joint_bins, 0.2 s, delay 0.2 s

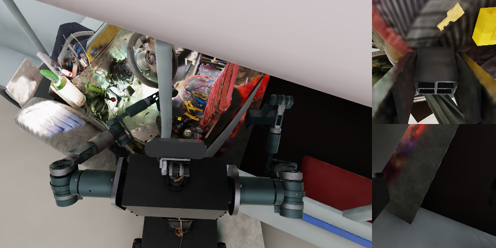R joints -70 74 100 -112 18 133 -5, 433 -406 137, 3 2 -100, 4 -100 -2, 80. L joints -138 -104 147 -48 -42 90 -30, 523 79 28, -16 -8 -98, -33 -94 13, 27. Camera -170 -35 1263, 47 2 -88, 5 -100 1

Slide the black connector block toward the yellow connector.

128 128 128 128 128 128 128 255 125 124 128 136 128 128 131 52
